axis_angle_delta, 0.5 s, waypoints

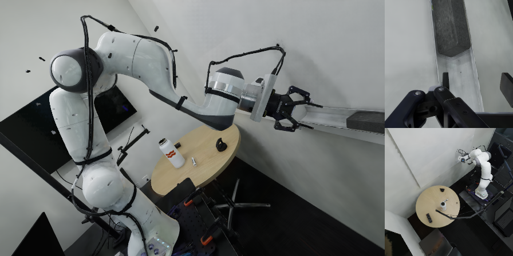R 628 -205 275, 48 -60 -64, -76 9 -65, 60. Camera 246 -612 647, 13 92 -36, 78 -32 -53

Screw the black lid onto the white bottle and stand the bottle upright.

position: -5.2 20.4 -2.0; rotation: 0.84 0.18 -0.51 15.3
